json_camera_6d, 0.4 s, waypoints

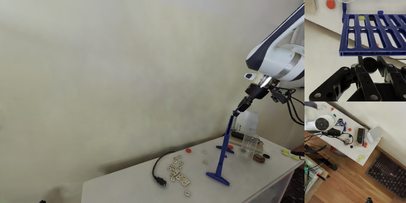R 451 62 654, -34 79 51, -60 24 -77, 30. Camera 539, 1 -95 -30
{"arm": {"position": [0.451, 0.062, 0.654], "rotation": [0.728, 0.562, -0.392, -0.595, 0.235, -0.768], "gripper": 0.030}}

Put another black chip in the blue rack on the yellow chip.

{"arm": {"position": [0.445, 0.074, 0.661], "rotation": [0.729, 0.561, -0.393, -0.593, 0.231, -0.772], "gripper": 0.000}}
